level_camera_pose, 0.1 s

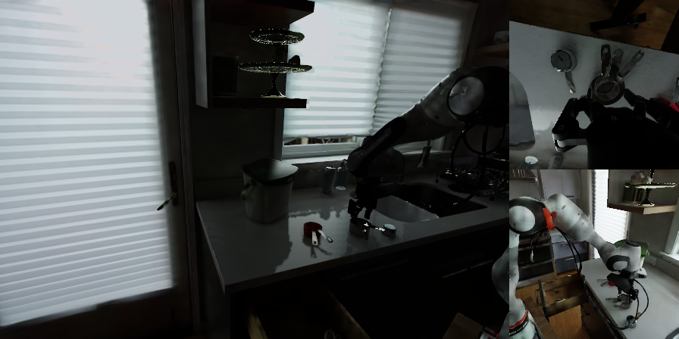R 443 479 908, 0 100 1, -87 1 -49, 78. Camera 537, 1 29 96, 100 -2 0
R611620477500600501413501451078

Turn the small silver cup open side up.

R611619477500600500413500451082
